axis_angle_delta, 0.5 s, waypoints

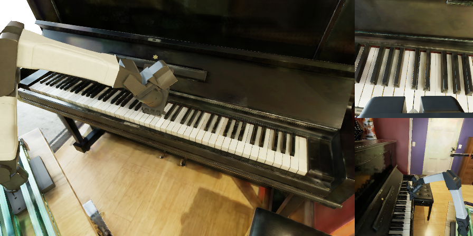R 453 -109 57, 53 32 -78, 50 -87 -2, 0. Camera 169 -547 556, 45 54 -71, 73 -68 -5

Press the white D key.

position: -2.0 -1.5 5.3; rotation: -0.31 -0.85 -0.43 6.1; gripper: 7.4
